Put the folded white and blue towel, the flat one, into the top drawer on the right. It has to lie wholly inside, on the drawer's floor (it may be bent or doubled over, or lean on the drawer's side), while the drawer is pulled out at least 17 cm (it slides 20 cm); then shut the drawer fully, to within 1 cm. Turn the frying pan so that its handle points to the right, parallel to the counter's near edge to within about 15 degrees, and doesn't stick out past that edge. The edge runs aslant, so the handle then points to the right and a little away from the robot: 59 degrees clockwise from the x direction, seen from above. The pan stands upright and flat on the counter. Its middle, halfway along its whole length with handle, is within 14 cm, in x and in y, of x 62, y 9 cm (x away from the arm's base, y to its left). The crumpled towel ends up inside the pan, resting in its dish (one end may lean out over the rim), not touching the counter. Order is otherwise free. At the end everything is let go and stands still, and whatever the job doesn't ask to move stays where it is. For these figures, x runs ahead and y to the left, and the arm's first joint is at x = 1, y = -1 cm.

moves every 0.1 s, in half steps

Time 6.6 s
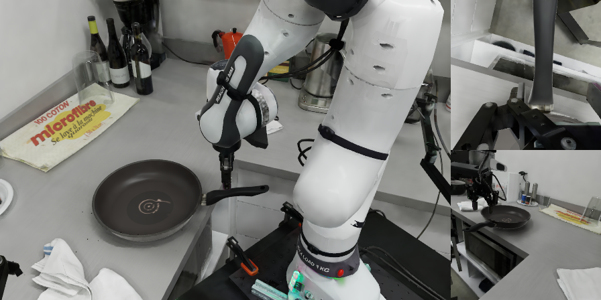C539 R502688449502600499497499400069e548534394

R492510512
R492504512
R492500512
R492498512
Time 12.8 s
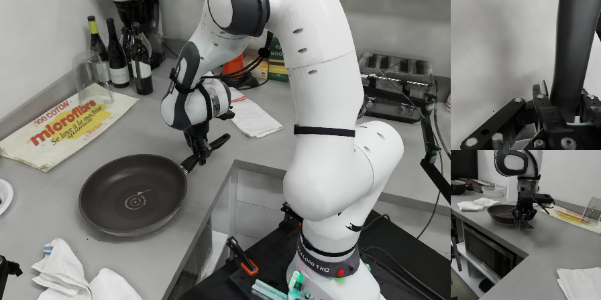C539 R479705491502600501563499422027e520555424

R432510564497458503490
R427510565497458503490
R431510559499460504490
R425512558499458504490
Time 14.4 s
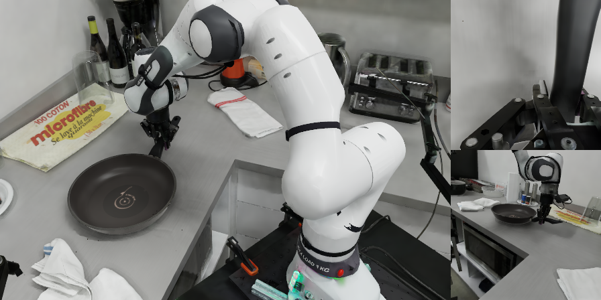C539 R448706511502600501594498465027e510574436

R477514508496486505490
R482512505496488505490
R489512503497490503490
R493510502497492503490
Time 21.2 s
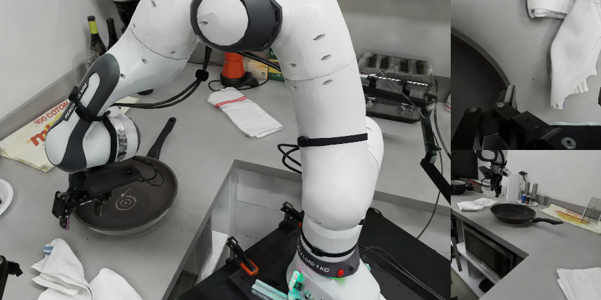C539 R412689409478595476440468426088e508550398

R480494445499532502500
R481494451499530502500
R483494458499528502500
R484494462499524502500
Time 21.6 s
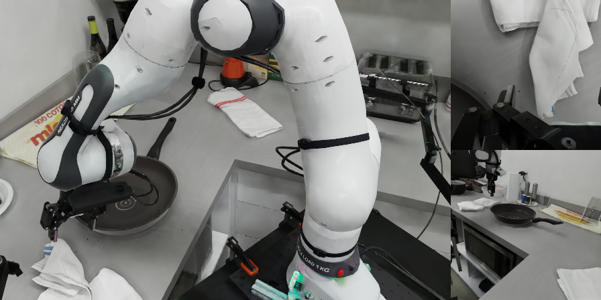C539 R409689400475594478430467437088e506550394

R487494473499518502500
R487494480501516502500
R488494484501514502500
R489496487501512502500
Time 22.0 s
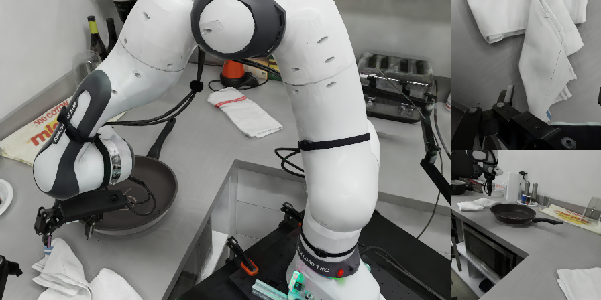C539 R408689396474594478425466443088e506550392

R489496487501510502500
R489498487501510502500
R487498486501510502500
R489498488501508502500
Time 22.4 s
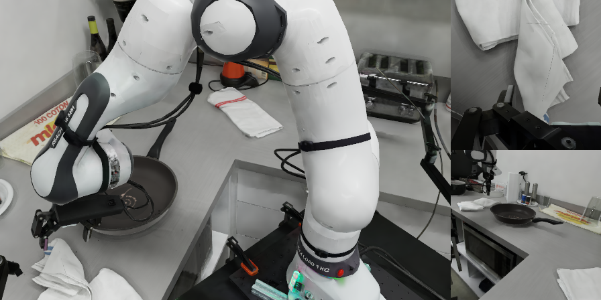C539 R408689393473594479423466446088e506550391

R491498495503506503500
R492498500
R493498502
R493498504
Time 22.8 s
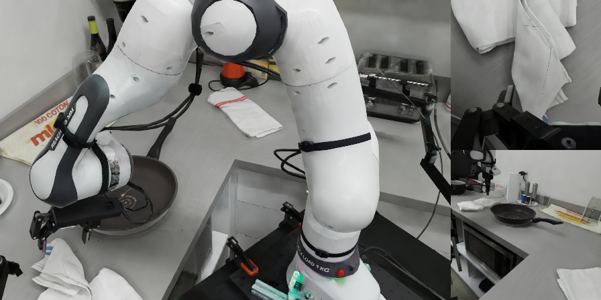C539 R407689393473594479422466447088e506549391

R493498504
R495500503
hold
hold
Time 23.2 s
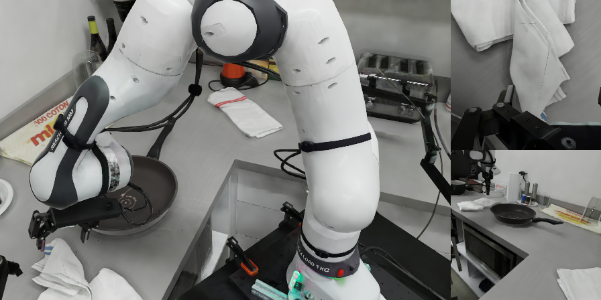C539 R406689393471594480422465447088e506550391

hold
hold
hold
R496526499
R494550492
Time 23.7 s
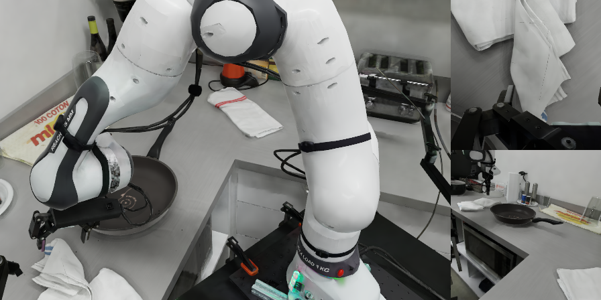C539 R407690393471594481422466448088e505550391

R489572488
R484586483
R476586483
R471582485
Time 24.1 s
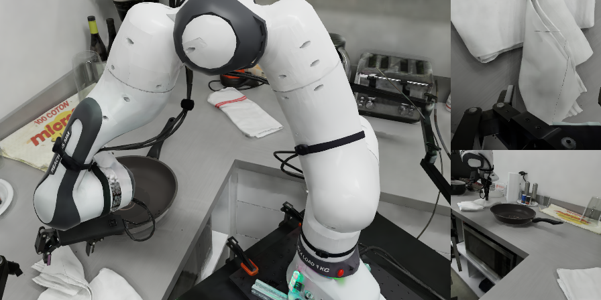C539 R407701391473595482421467448088e498556392

R468578489
R465574490
R467566493
R469558493
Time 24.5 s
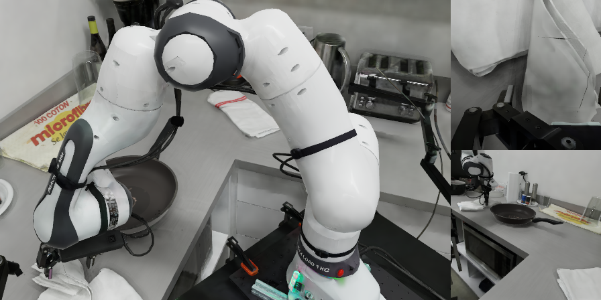C539 R406711390473595483421468448088e492563394

R472540496
R476526497
R478514498
R482506497
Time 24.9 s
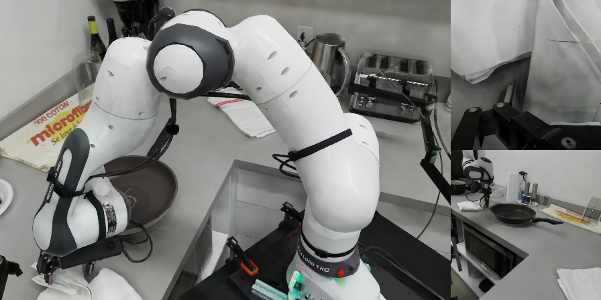C539 R404716390473595483421468448088e489567395

R484502498495498503460
R487500496495498503460
R487500496495498503460
R490504497496498501460
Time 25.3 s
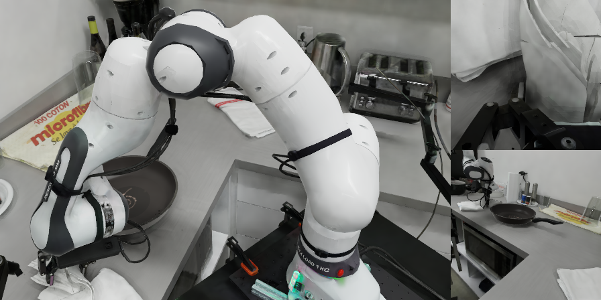C539 R403715389472594482421466448063e489567395

R496506501498498501460
R500510500498498499460
R501510498498498499460
R501510498499498498460
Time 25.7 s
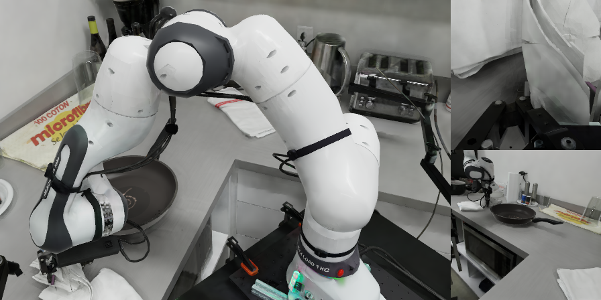C539 R402715389471594481422465448057e489568396

R501510498499498498460
R502510499
R502510499
R502510499
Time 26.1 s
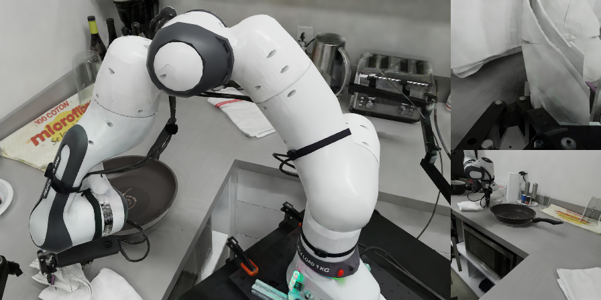C539 R402715389471594481422465447056e489567396

R502510499
R502482499
R502456499
R502418499
R504380499
R507370496
